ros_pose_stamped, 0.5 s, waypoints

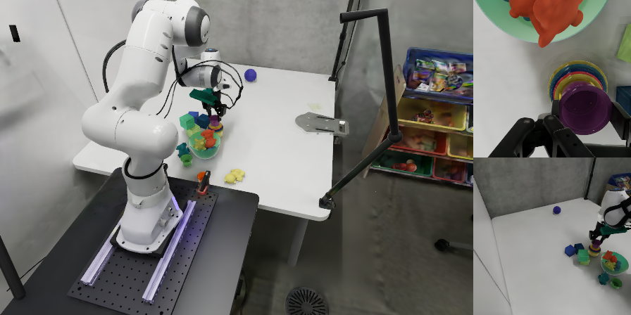R 624 0 109, -1 0 -100, 35 94 0, 59. Camera -481 -406 940, 70 19 -69, 25 -97 -1
pose: {position: {x: 0.6235, y: 0.0003, z: 0.1092}, orientation: {x: -0.177, y: -0.984, z: 0.000, w: 0.006}}
gripper: {position: 0.0586}

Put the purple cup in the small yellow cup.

pose: {position: {x: 0.6264, y: -0.0003, z: 0.0764}, orientation: {x: -0.175, y: -0.985, z: -0.001, w: 0.002}}
gripper: {position: 0.0440}
